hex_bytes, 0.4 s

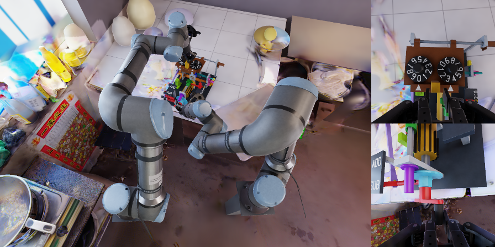R -43 992 596, -34 83 44, 78 51 -36, 17. L -14 835 845, 11 96 24, 91 0 -42, 27. Camera 1068, -2 89 47, 100 2 0

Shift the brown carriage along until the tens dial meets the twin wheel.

7DA83887E800800800FFE800800800800800800B12
